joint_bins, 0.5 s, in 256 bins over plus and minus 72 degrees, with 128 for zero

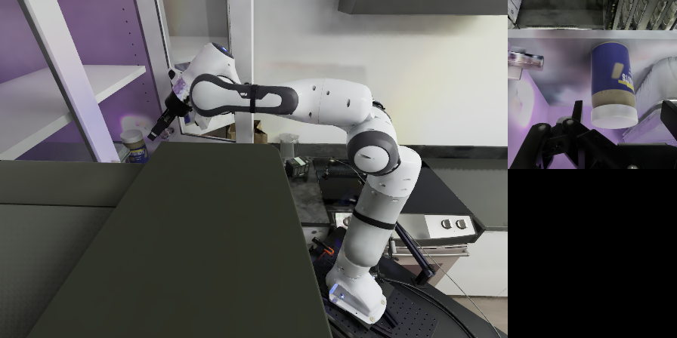R joints 17 -1 10 -95 18 135 -26, 611 357 614, 49 48 -72, -70 71 0, 81. Camera -127 609 989, 59 -55 -59, -68 -73 0

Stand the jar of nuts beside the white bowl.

128 132 128 133 129 127 127 235
